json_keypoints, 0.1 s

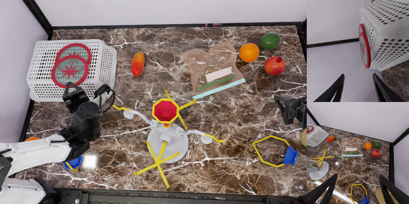R 269 -310 293, 77 27 -58, 33 -94 0, 94. L 344 333 155, 84 52 -14, -15 -2 -99, 63. Camera -6 -5 850, 41 8 -91, 4 -100 -7
{"right": {"points": [176.7, -342.3, 362.9, 249.9, -255.9, 293.3, 287.6, -364.0, 292.9]}, "left": {"points": [242.8, 269.9, 171.8, 337.3, 332.0, 114.2, 349.9, 333.7, 195.9]}}

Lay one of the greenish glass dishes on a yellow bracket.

{"right": {"points": [176.6, -342.3, 362.8, 249.8, -255.6, 293.4, 287.7, -364.3, 293.0]}, "left": {"points": [253.4, 281.0, 163.4, 348.2, 342.2, 104.9, 361.2, 343.9, 187.4]}}
